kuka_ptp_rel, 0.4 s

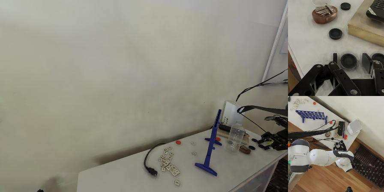R joints -50 72 -14 -75 60 99 26, 416 -403 13, 40 68 -61, 86 -50 0, 51. Camera 115 542 539, 89 -34 -30, -36 -93 1

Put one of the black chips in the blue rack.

PTP_REL {A1 0.35, A2 -0.72, A3 -0.28, A4 -1.02, A5 -0.02, A6 0.20, A7 -0.20}
GRIP(0.5)
